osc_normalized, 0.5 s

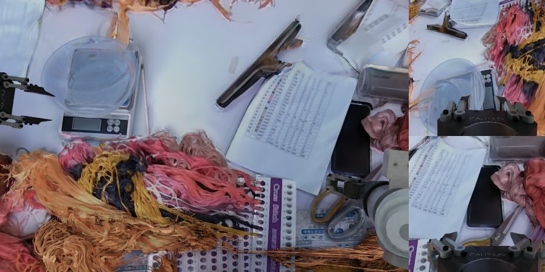R 453 -228 56, 50 0 -86, 0 -100 0, 95. L 479 378 151, 32 -55 -77, -93 -1 -38, 45. Camera 116 27 942, 40 6 -91, 14 -99 0

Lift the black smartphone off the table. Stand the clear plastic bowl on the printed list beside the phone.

[0.224, -0.019, -0.191, -0.002, 0.000, 0.001, -0.86, 0.077, -0.177, -0.230, 0.000, 0.000, 0.000, 0.11]
